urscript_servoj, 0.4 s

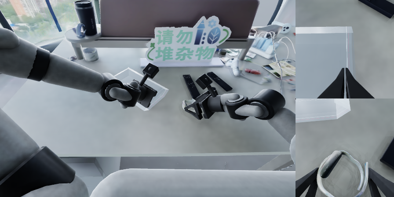R joints 11 59 4 -149 47 55 -12, 460 -127 39, 53 54 -66, 69 -72 -3, 68. L joints 45 150 63 -137 123 -2 17, 492 37 59, 58 -50 -64, -65 -76 -1, 1. Torso joints 486. Base. Camera 62 59 472, 70 -1 -71, 1 -100 2
servoj([0.1947, 1.0280, 0.0767, -2.6018, 0.8149, 0.9543, -0.2161]) # right
rq_move(61) # right
servoj([0.7802, 2.6261, 1.0942, -2.3869, 2.1387, -0.0355, 0.2880]) # left
rq_move(251) # left
set_torso([0.486])
set_base([0.000, 0.000, 0.0000])

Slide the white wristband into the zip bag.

servoj([0.0871, 0.9867, -0.2209, -2.6033, 0.7186, 0.9337, -0.1060]) # right
rq_move(79) # right
rq_move(255) # left
set_base([0.000, 0.000, 0.0001])
